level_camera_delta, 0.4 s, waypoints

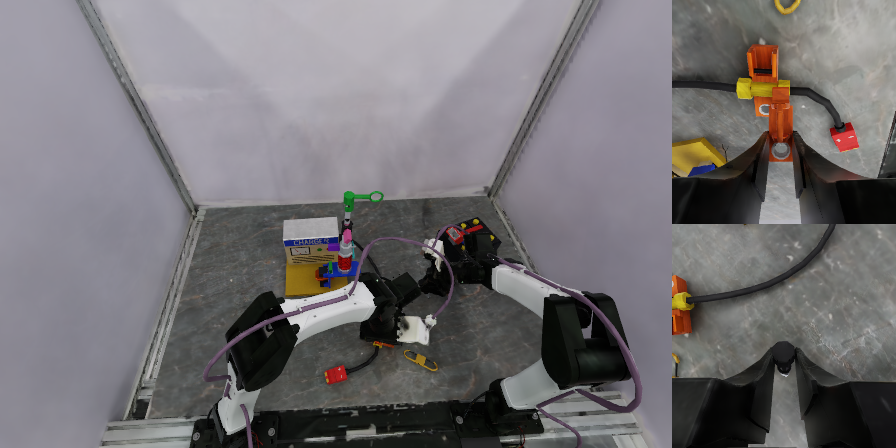R 242 806 466, -74 59 30, 39 3 92, 20. L 83 816 322, 19 98 1, -22 5 -97, 24. Camera 893, -1 76 66, 100 2 0

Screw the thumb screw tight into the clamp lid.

R490483505505499506480 L508500511505496500476
